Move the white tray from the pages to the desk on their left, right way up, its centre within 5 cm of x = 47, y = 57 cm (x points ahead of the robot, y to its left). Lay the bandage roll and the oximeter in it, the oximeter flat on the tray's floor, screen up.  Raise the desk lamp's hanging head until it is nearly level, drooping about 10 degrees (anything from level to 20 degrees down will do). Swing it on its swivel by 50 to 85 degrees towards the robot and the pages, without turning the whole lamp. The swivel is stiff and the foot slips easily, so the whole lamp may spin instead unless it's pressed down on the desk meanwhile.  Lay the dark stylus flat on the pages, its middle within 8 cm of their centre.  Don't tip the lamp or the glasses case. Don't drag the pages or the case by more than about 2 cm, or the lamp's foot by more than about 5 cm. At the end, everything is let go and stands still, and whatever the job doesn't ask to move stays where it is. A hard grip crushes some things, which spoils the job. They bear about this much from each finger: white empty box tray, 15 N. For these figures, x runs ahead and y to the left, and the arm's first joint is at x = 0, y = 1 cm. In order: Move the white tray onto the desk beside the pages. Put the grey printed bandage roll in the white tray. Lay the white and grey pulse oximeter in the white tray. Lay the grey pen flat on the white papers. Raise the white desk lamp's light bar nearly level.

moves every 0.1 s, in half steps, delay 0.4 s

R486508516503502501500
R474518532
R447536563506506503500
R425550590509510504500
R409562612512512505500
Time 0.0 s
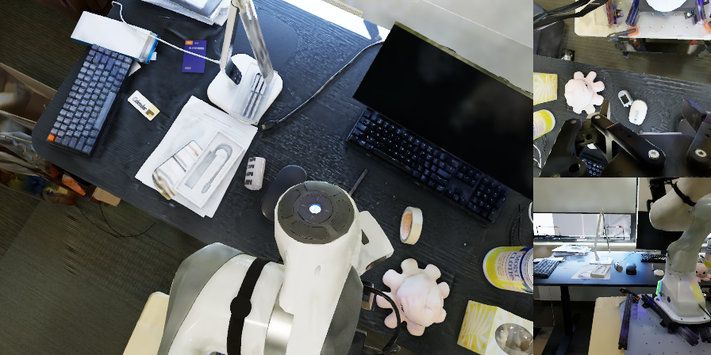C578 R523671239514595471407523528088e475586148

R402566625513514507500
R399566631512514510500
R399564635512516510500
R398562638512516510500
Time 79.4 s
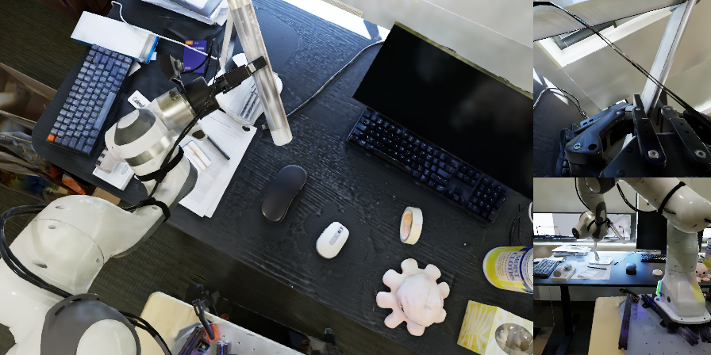C578 R498683355586490549512409461016e438623223

R505508488492494497490
R505508488492494497490
R507508487493494499490
R507508487493494499490
R507508487493494499490
R507508487493494499490
R505508488493494499490
R505508488493494499490
R505508488493494499490
R505508488493494499490
R500506491519490506490
R495504496544486516490
R505500502550482519490
R514496506547480516486
R530494514531474509488
R541490519518470504489
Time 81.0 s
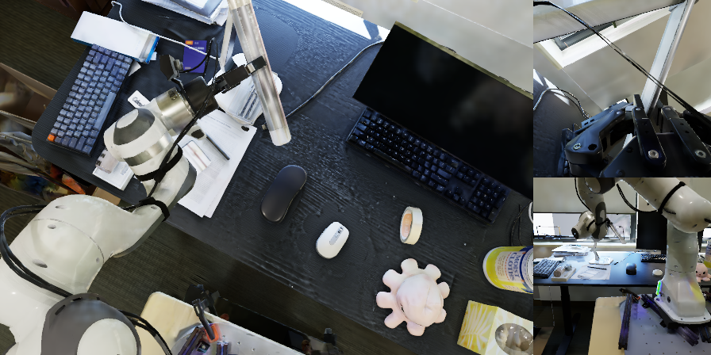C578 R497683355586490549514411457015e438624223

R544490516510472502490
R543488509507476501490
R529494494495488494490
R517500485485496488490
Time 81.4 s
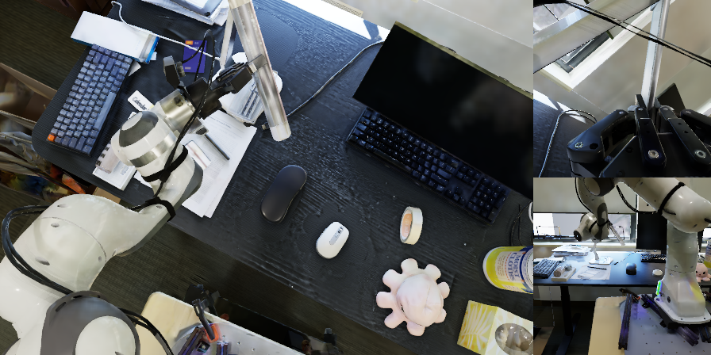C578 R498684358583487555526423442011e438625224

R510506479476500483490
R506510477468500478490
R506510477473500482490
R506510477480498488490e505478488
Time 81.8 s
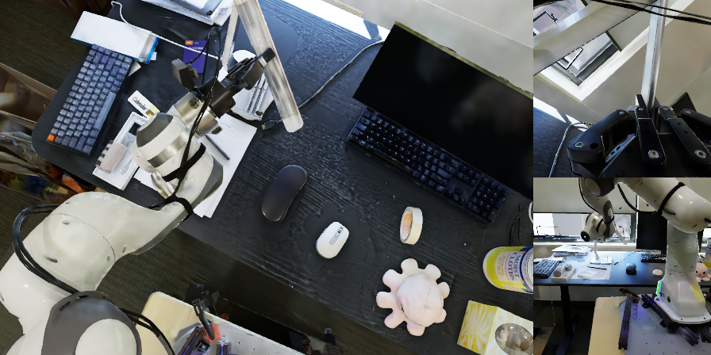C578 R502684361577487563532424444011e439625224

R506510477485498492490
R506510477486498494490
R506510477486498494490
R506510477488498495490
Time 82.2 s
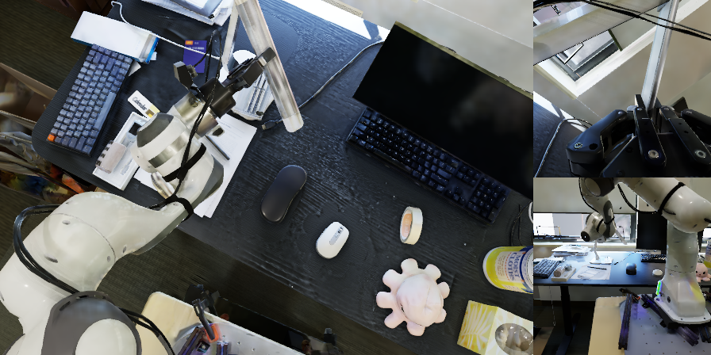C578 R502685362577487563527418450013e439625224

R506510477488498495490
R506510477488498495490
R506510477488498495490
R506510477488498495490
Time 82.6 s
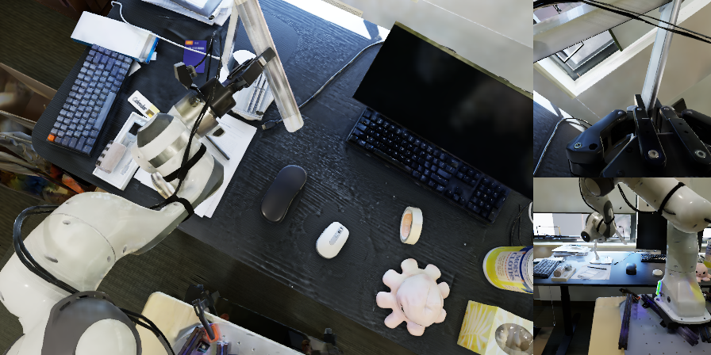C578 R502685362576487563526417451013e439625224

R506510477488498495490
R506510477488498495490
R506510477488498495490
R494530476491506500490
R480552474494512505490
R479552473494516505490
R479550473491516505490
R484546472489514501490
R486544473487514500490
R486542473487514500490
R486542473487514500490
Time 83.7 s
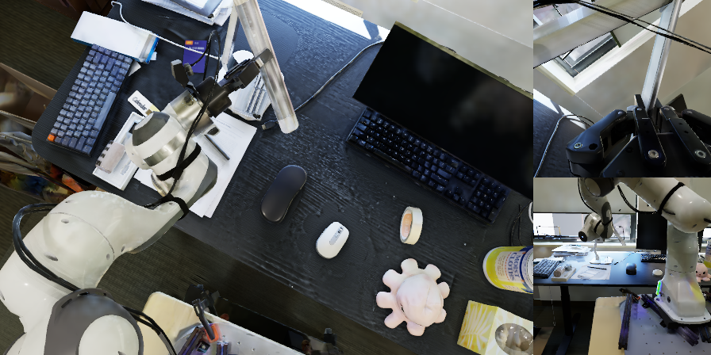C578 R500685361580487559525418449014e439625225

R484542474487512500490
R484542474487512500490
R484544474487512500490
R484542474487514500490
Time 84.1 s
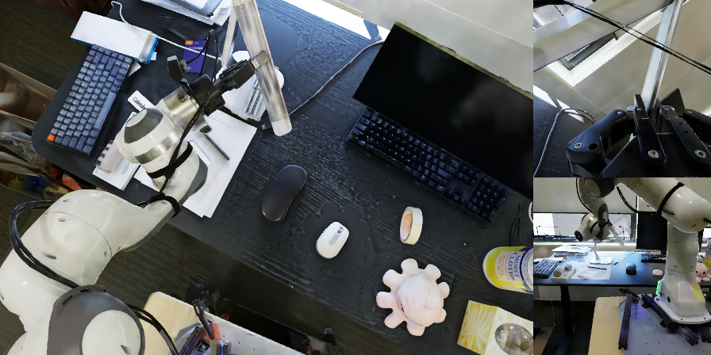C578 R498685360583488554523418448014e439626225

R484544474487514500490
R483544475487514500490
R483544475487514500490
R483544475487514500490
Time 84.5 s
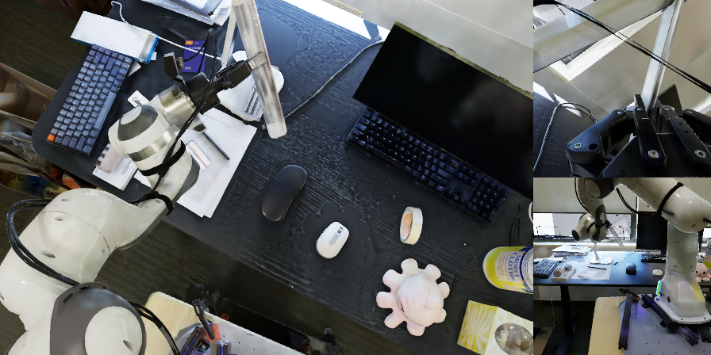C578 R497685359586489550520417447014e439627226

R483542475487514500490
R484542477487512500490
R484542477487512500490
R484540477487514500490
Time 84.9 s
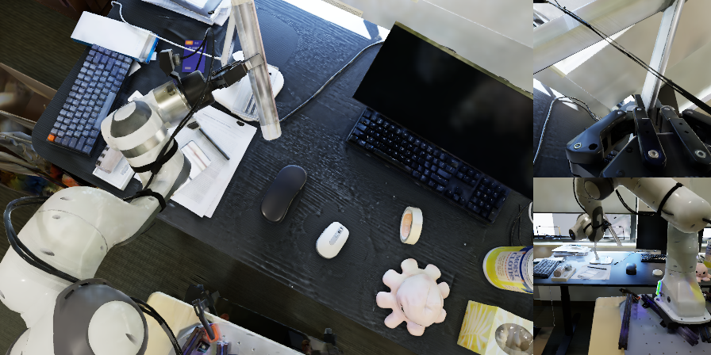C578 R496685358589490544517417447014e439629227

R484540477488514502490
R484540477488514502490
R482540478488514502490
R482540478488514502490
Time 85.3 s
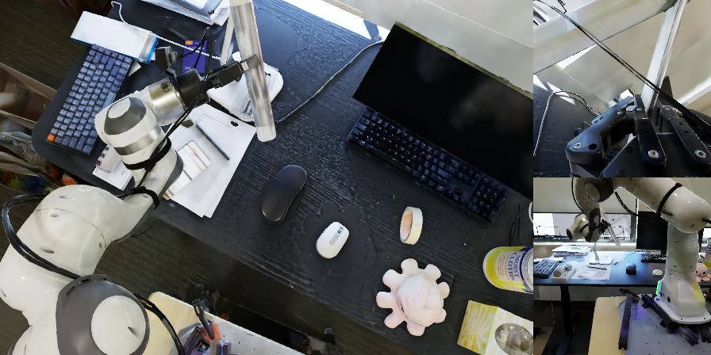C578 R494686357591491540514416448014e439630228

R483540480488514502490
R483540480488514502490
R483540480488514502490
R481542481488514502490
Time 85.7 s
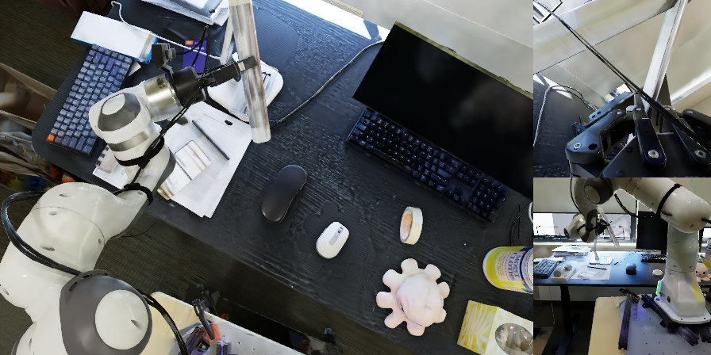C578 R493685357593491535512415448015e439632229

R481542481488514502490
R481542481488514502490
R479542481488514502490
R479542481488514502490
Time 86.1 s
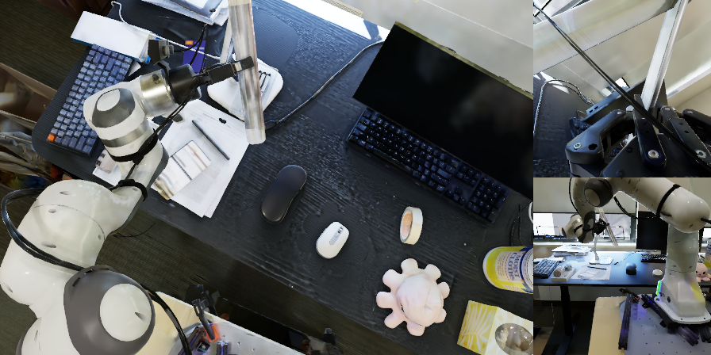C578 R491685356595492530509415448015e439635231

R479542481486514503490
R479542481487514505490
R488528486490506503490
R496518488493498504490
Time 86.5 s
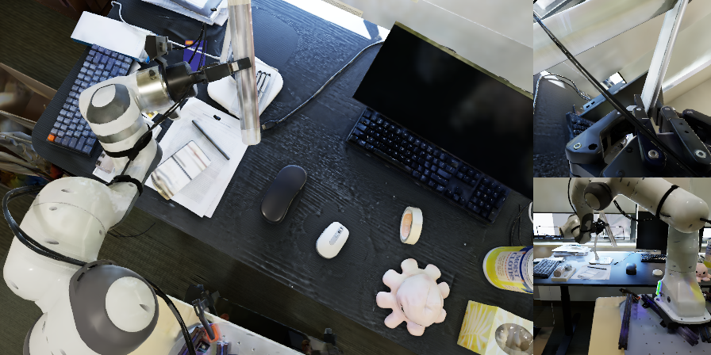C578 R490685356597492525506414449015e439638232

R498518488495496503490
R498518488495496503490
R498518488495496503490
R498518488495496503490
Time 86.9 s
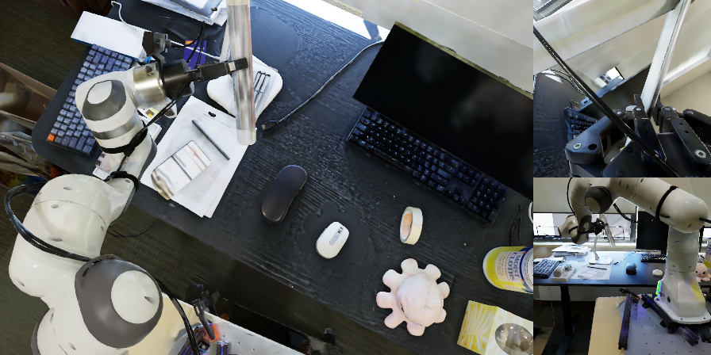C578 R489685355597492521503414450015e440641234

R498518488495496503490
R498518488495496503490
R498518488495496503490
R498518488495496503490
R498518488495496503490
R498518488495496503490
R498518488495496503490
R498518488495496503490
R498518488495496503490
R493522490506496503490
R487528493520496503490
R490520494520494503490
R492510493517494502490
R496496488506492499490
R501486484501492497490
R501476477488490495490
R505468470478490493490
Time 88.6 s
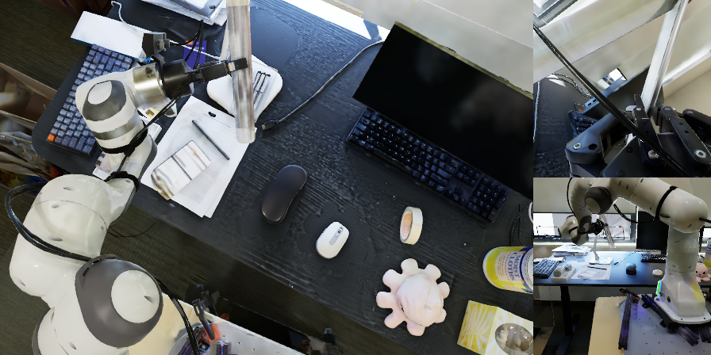C578 R489686356597492522506417445015e440641234

R508458462471490492490
R508452458464490492490
R509448457461490491490
R511446456460490492490
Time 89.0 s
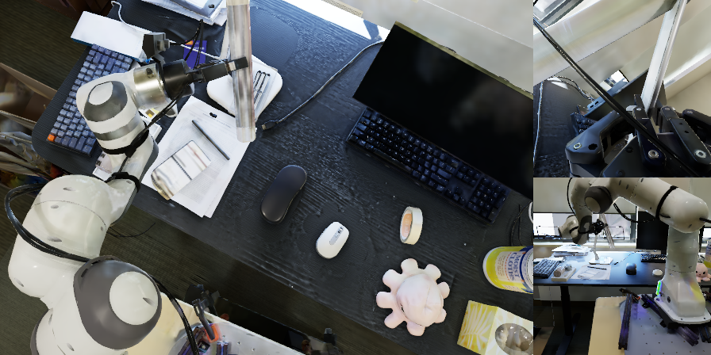C578 R489686357597492524507417445015e439640233

R512444458460492492490
R515444459460490492490
R515442463461490491490
R517442464461490489490
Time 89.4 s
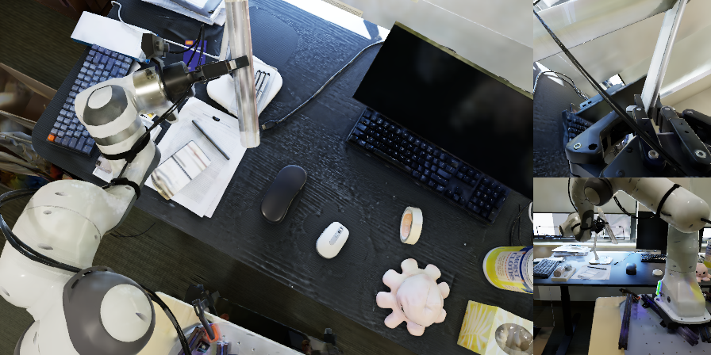C578 R490682355596493528506410457015e439633230

R517442464461490489490
R518442466461492491490
R519442468461492491490
R518440470461492491490
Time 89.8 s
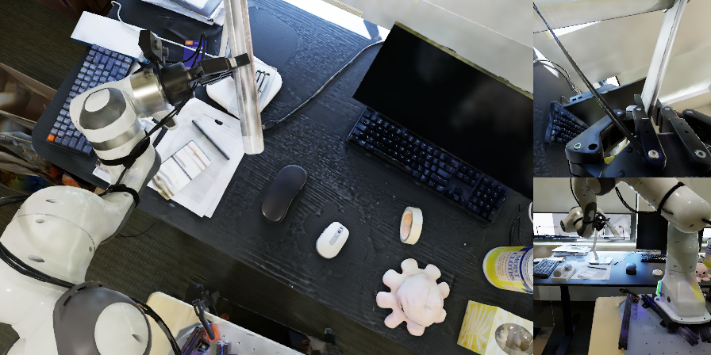C578 R490677353594496533505404473015e440624226

R517446471466492491490
R517452471471492492490e536434461
R515462472491496496490e526450471
R513468473506500499490
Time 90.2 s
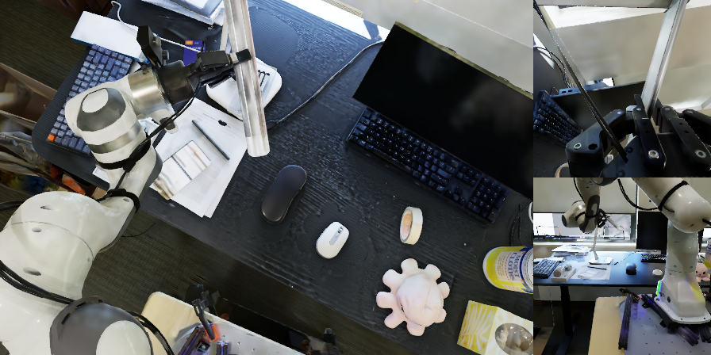C578 R491672352593498536502400490015e443617222

R512474476521502501490
R511474478528504501490
R511474478524504499490
R511474478516504496490
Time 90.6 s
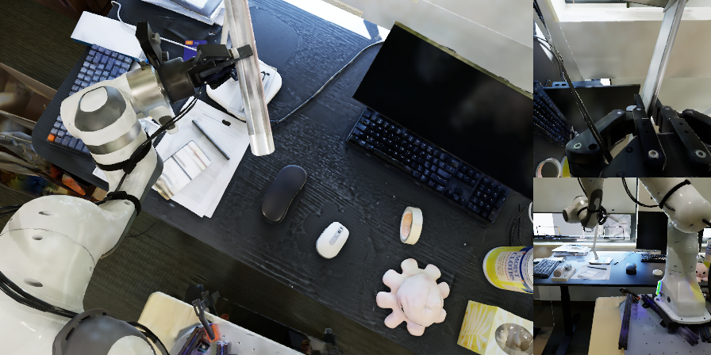C578 R492668351592501538501400501014e445613220

R511474478511504494490
R511474478508504494490
R511474478507504492490
R511474478507504492490
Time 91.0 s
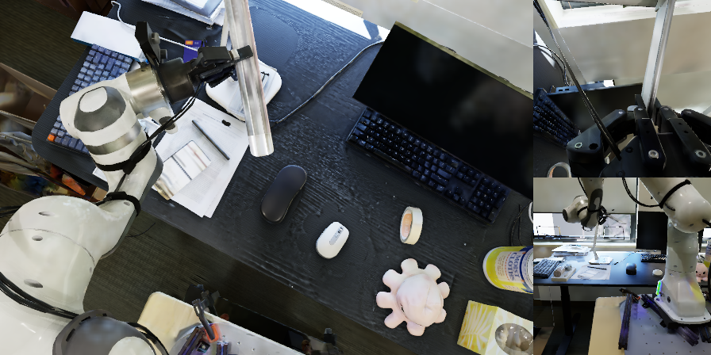C578 R492668351592501538504400492012e446612220

R512474480507504492490
R510478484503502494490
R507484487
R504486491
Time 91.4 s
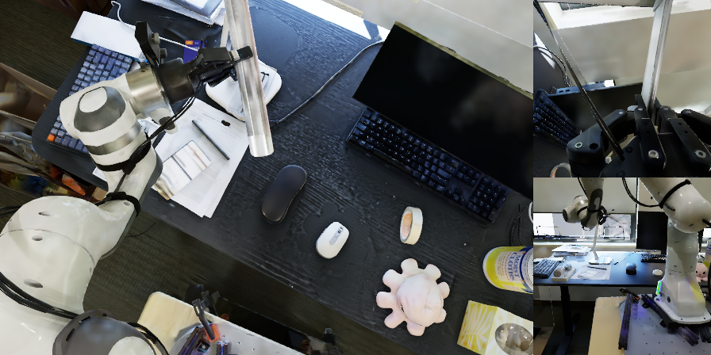C578 R492668351592501538505401491012e446612220

R503486492
R502488495
R500490496
R501492497
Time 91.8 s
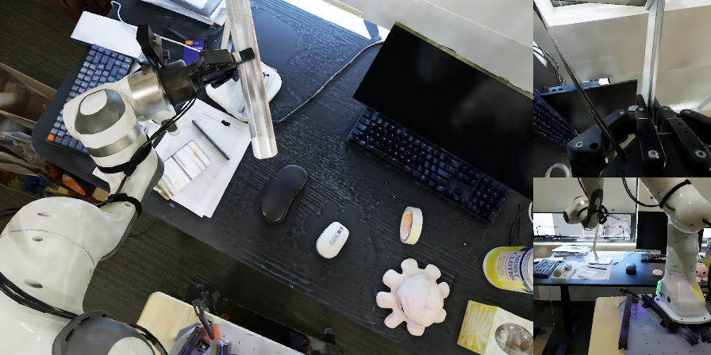C578 R493666349593497537501401489010e445612219

R502492499
R503496501
R501498502
hold
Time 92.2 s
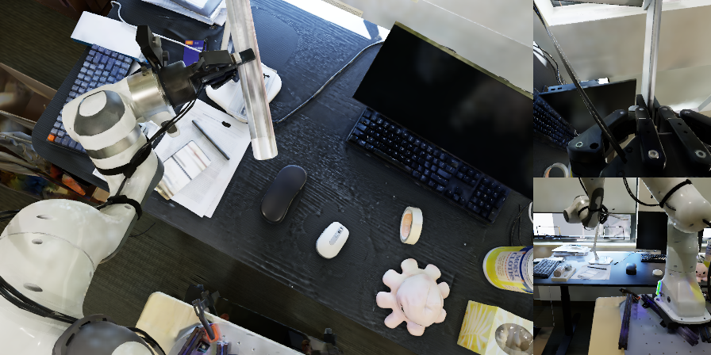C578 R493665348593497537501401489010e446611219

hold
R501500502502500499525
R501500502502500499525
R501500502502500499524
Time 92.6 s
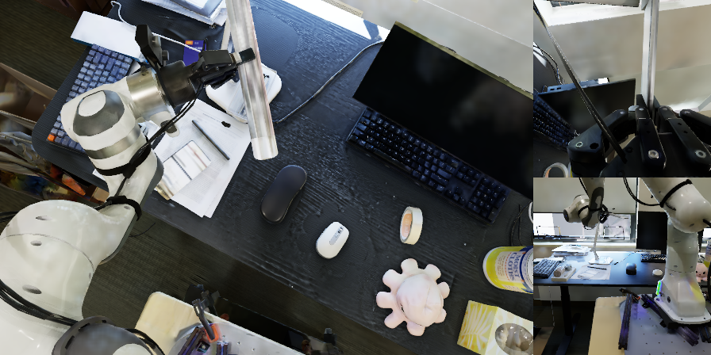C578 R493665348593497537502401489010e446611218

R499510503499500503515
R496516505497500504506
R496518505
R496518505
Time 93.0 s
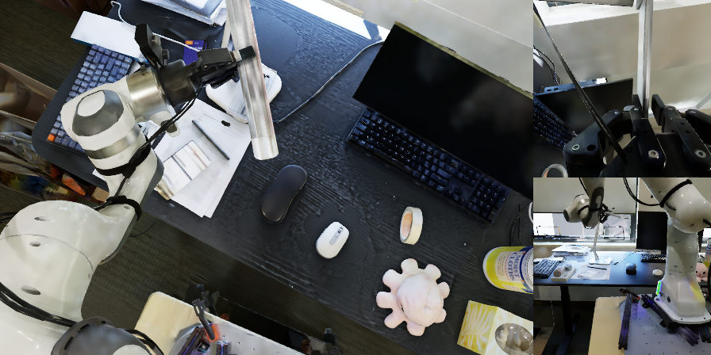C578 R494663348593496536500401487024e446611218

R496518505
R496518505
R500516504
R503512505
R505508504
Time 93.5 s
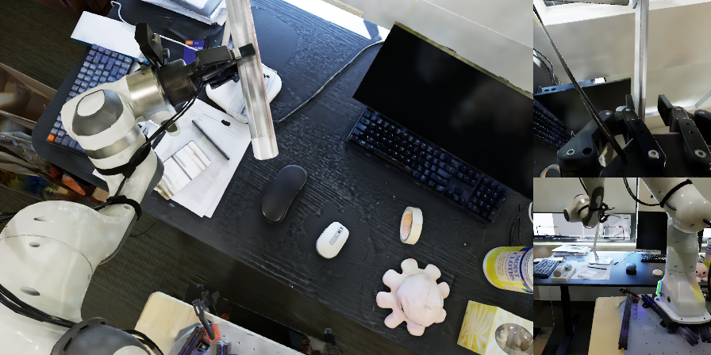C578 R494662348593495536500401487035e446610218

R483504498
R458500488
R435500479
R422494471
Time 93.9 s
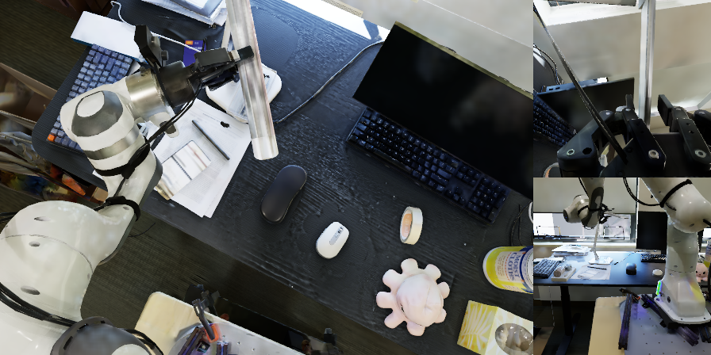C578 R493664348593497536501401488035e446611218

R408490457
R398488451499502494500
R400488450499504494500
R405488452499504494500
